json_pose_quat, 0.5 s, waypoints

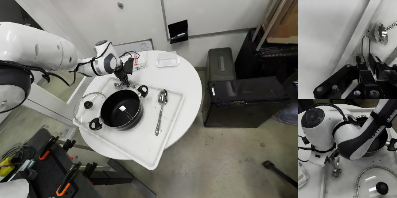R 691 111 18, 0 0 -100, -85 -53 0, 16. Camera 391 -463 604, 35 49 -80, 52 -81 -26
{"arm": {"position": [0.691, 0.111, 0.018], "rotation": [0.001, -0.875, 0.485, -0.001], "gripper": 0.016}}

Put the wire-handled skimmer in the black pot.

{"arm": {"position": [0.682, 0.105, 0.136], "rotation": [0.000, -0.869, 0.494, 0.004], "gripper": 0.000}}
